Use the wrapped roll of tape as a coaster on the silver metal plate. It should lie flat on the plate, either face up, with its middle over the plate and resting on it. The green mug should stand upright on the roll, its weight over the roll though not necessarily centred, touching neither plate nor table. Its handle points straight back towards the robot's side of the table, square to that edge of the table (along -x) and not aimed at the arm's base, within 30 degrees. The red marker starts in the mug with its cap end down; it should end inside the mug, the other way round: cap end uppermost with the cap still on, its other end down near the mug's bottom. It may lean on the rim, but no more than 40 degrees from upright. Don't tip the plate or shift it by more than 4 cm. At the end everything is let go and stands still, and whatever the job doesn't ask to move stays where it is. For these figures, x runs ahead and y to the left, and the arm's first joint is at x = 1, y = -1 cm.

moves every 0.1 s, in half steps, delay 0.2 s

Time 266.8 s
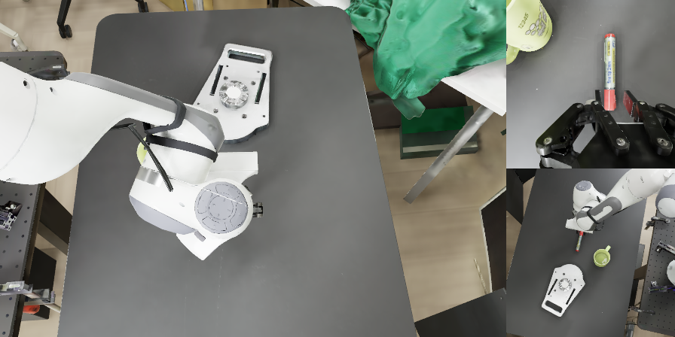C564 R492722326498590544600500504038e407582308

R503496511
hold
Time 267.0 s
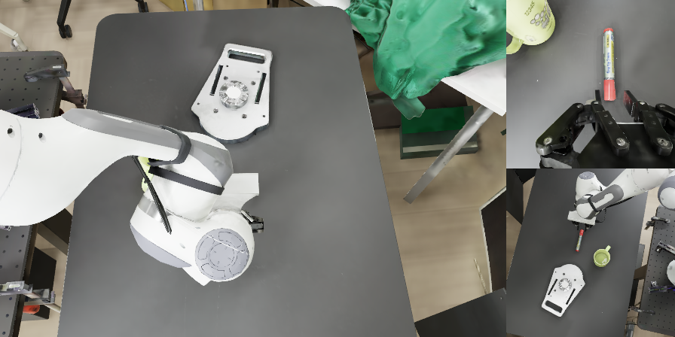C564 R493722327498588547600500504038e407584306

R496498499
R498496499
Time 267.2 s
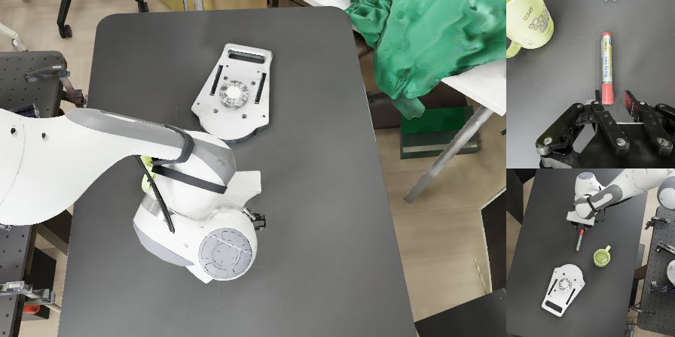C564 R493722327498588547600500504038e407584306

R498496499
hold
hold
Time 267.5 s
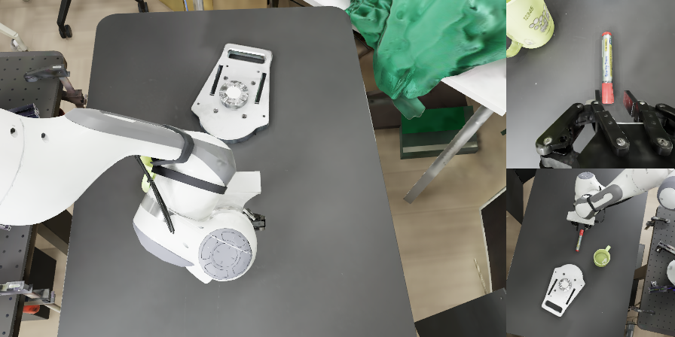C564 R493722327498588547600500504038e407584306

hold
hold
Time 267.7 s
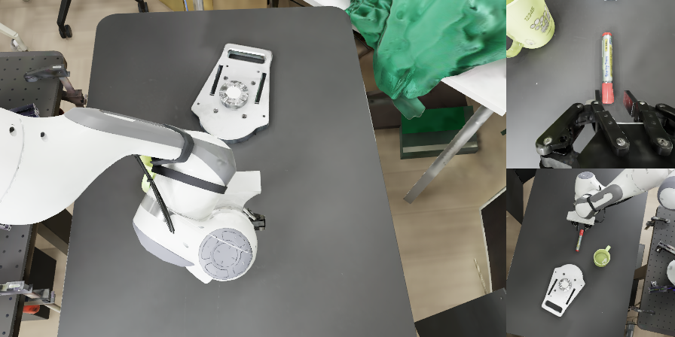C564 R493722327497588547600500505038e407584306

hold
R501508504500498500500
R500518506500496500500
R502524509
R505524503498496499500
